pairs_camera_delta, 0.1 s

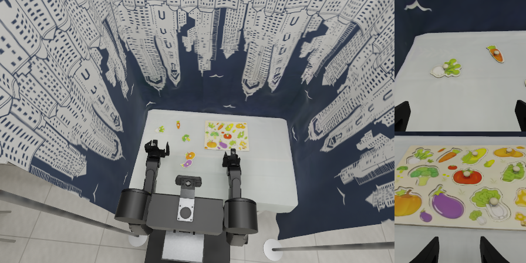R 197 136 1349, -5 -55 83, 100 0 6, 38. L -235 70 1339, 7 -66 75, 100 9 -2, 99. Camera 1294, 1 -49 -87

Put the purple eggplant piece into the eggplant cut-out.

R: position x=-30 y=+1 z=-9 rotation rx=-1.7 ry=-3.7 rz=-8.2 grip=-6
